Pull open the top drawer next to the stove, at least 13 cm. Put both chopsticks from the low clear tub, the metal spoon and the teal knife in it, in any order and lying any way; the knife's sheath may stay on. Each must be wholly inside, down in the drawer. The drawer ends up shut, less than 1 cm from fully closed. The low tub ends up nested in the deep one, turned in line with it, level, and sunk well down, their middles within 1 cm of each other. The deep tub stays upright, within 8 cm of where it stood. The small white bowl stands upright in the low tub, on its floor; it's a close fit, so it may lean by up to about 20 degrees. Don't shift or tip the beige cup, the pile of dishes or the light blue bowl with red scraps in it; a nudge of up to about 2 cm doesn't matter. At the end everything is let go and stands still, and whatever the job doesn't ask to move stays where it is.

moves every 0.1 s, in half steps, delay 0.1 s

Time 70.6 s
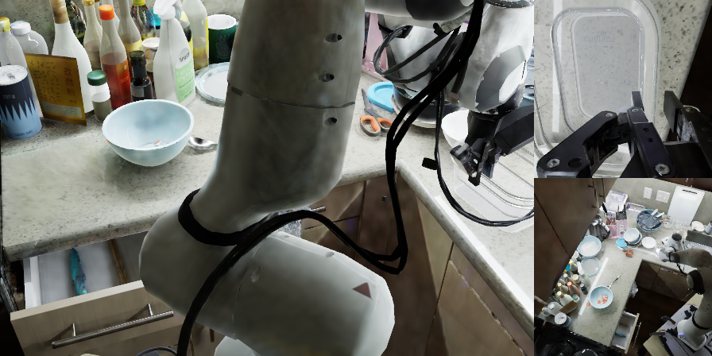C539 R599677465514599508413516453026e525547387

R503500500
hold
R497478497
R491454495
R486424501500504500500
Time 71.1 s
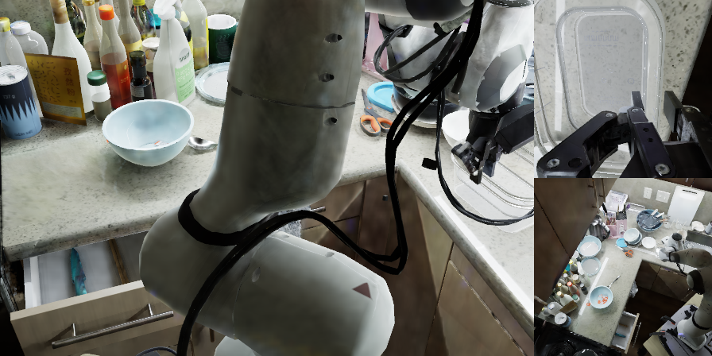C539 R600675465514599509413517453026e524546386

R477402504500506500500
R469420542507518495500
R462446579512530492500
R456488618517542488500
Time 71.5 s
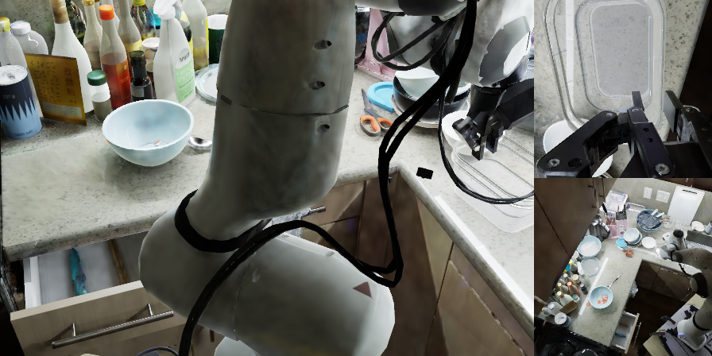C539 R597662471517598514410521461026e521544383

R459516644519548485500
R468534661522552479500
R478544668522556477500
R488546660519554477500
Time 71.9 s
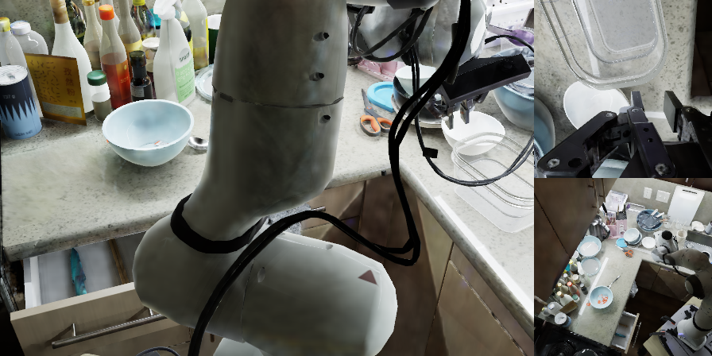C539 R589662492528594520405530488026e517548391

R493542652516550477500
R502532624512538478500
R509524599508530480500
R515516560504518484500
